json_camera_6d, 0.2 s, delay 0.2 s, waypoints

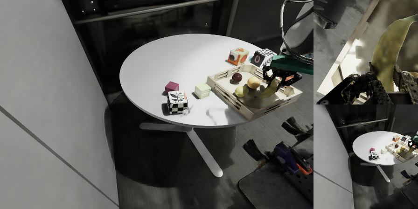R 510 -75 670, 7 70 71, -82 -36 44, 31. Camera 527, -7 -70 -71
{"arm": {"position": [0.510, -0.075, 0.670], "rotation": [-0.571, 0.609, -0.551, -0.818, -0.364, 0.445], "gripper": 0.031}}

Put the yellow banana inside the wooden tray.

{"arm": {"position": [0.512, -0.060, 0.689], "rotation": [-0.573, 0.608, -0.550, -0.817, -0.367, 0.445], "gripper": 0.000}}
